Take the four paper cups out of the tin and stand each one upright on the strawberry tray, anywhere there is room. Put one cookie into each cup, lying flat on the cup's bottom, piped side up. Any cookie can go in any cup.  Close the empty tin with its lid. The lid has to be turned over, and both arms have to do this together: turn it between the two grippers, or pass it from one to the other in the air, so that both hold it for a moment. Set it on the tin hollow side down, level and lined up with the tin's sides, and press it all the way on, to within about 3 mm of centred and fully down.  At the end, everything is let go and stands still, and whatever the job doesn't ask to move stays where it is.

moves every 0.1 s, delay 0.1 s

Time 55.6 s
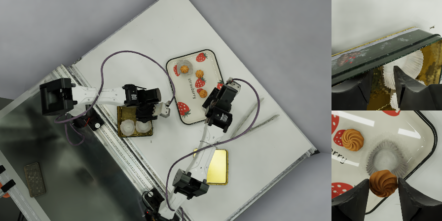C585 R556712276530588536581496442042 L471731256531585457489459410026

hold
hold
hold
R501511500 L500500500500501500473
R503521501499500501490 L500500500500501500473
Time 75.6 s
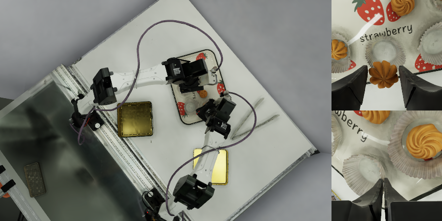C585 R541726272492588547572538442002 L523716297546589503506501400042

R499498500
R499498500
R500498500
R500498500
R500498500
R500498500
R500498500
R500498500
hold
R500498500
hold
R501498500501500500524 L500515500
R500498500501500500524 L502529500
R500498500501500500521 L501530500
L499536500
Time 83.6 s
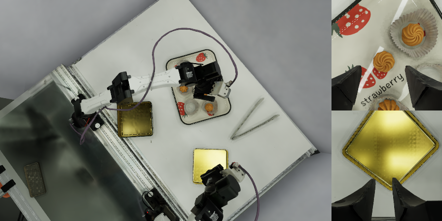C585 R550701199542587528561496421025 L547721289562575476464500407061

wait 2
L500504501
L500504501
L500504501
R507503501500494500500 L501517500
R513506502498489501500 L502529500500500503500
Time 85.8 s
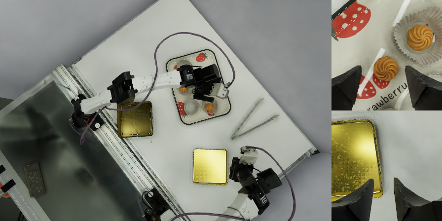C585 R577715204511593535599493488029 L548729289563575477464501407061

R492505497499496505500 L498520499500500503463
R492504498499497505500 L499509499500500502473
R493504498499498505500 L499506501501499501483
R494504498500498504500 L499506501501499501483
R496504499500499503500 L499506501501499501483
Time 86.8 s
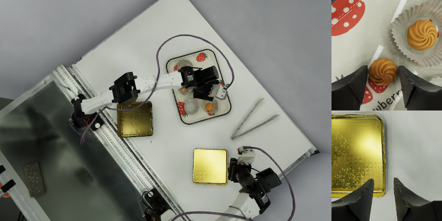C585 R575717203505594535600498493029 L547734289560577477464499407042

L490431490500500497490
L482432480501500499490
L476441474501500502490
L473450466502500504490
L474460466502500504490
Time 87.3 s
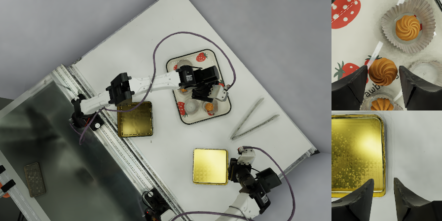C585 R575717203505594535600498493029 L543724285557579478463501407042

L472470470501498506490
L475473477501497505490
L480471483500497503490
L483469487500497501490
L486466488500497500490
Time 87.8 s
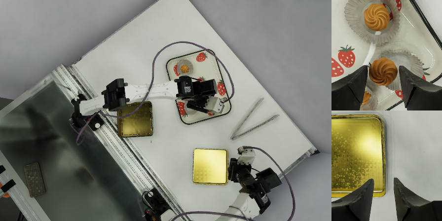C585 R575717203505594535600498493029 L536723276549585480461501408042

L488465488499497499490
L489466488499497498490
L489467488499497499490
L489468489
L492467490499498498490
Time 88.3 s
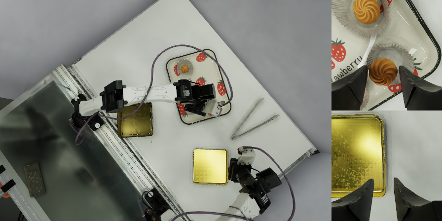C585 R575717203505594535600498493029 L532723273545587482462501408042

L493466492498498497490
L494466494498498497490
L495466495498498496490
L495466495498498496490
L496465495498498496490
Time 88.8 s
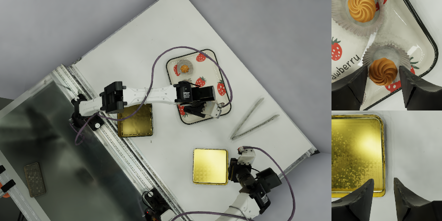C585 R575717203505594535600498493029 L531723272544588483462501408042

L497466495498498496490
L498468495498498496490
L499474496498499496490
L501484497499500497490
L502494498
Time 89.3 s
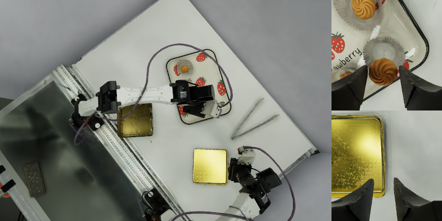C585 R575717203505594535600497493029 L530715271547587483464501407042

L502502498
L502504498
L503503499
L503503499
L502504499
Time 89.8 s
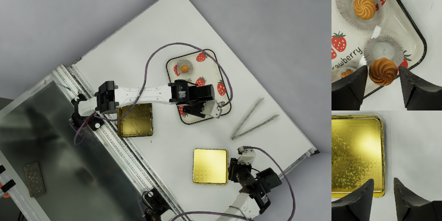C585 R575717203505594535600497493029 L530714271548586483464502407042

L501506499
L500507500
L500507500
L500507500
L500506500
L500506500
L500506500
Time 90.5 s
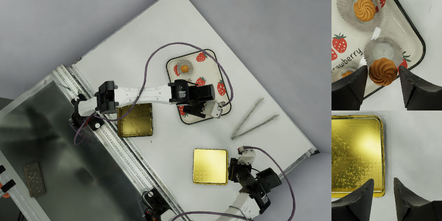C585 R575717203505594535600497493029 L530713271548586482464501407042

L500505500
L500502500
L500501500
hold
R500514500 L501512501
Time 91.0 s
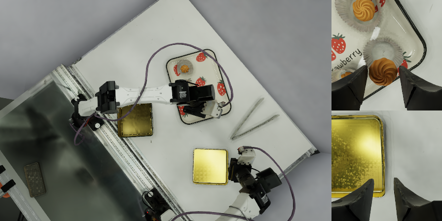C585 R575717203505594535600497493029 L530714271548586482464501407042

R500528501 L501523501
R500538500 L501534501
R496545498 L502539501
R497539498 L505531502
R498531499 L505524502
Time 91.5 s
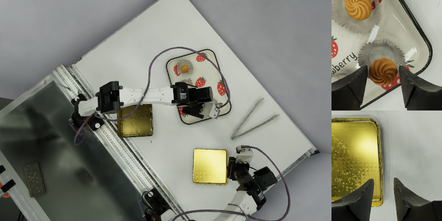C585 R576724204506593536600496493029 L530724270546587482464500407042

R498521499 L505516502
R497516498 L504511502
R494514496498500503500 L503508502
R492514495498500504500 L501507502
R491515495497500504500 L500506502
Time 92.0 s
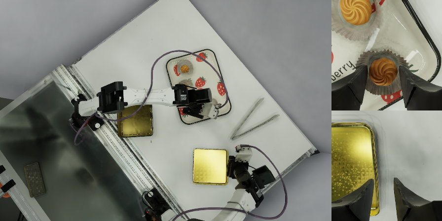C585 R577727205509593537600494492029 L531729270548586482464501407042

R491515495498500504500 L498506502
R492513495498500504500 L498505502500500501514
R495508496498501503500 L497504502500500501507
R498502499 L497504501500500501505
L497504502
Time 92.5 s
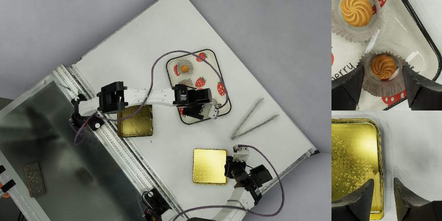C585 R575731203505594535600497493029 L532730270548586482464501407051

L498502502
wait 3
L500488501
L500478501
L500471500
L501466501
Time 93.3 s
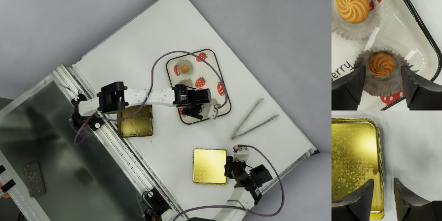C585 R575731203505594534600498492029 L530730270547587482464500407048

L502466501
L499470501
L499472501
L499474501
L499474501
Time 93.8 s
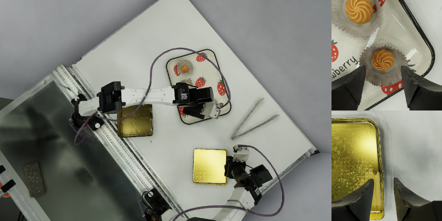C585 R575731203505594534600498492029 L531723270547587482464500407048

L500474501
L500474501
L501476500
L500480500
L500483501
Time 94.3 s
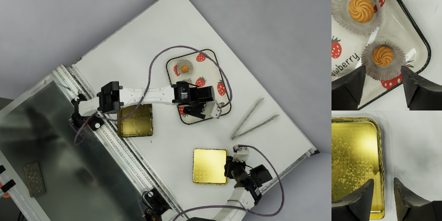C585 R575731203505594534600498492029 L531720270547587482464500407048

L500485501
L501485501
L501485501
L502486501
L501490501
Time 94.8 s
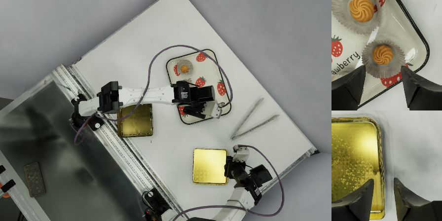C585 R575731203505594534600498492029 L531718270547587482464500407048

L500492500
L500494500
L500495500
L501495500
L501495501
L501495501
L501495501
L501495500
L501495500
L501496500
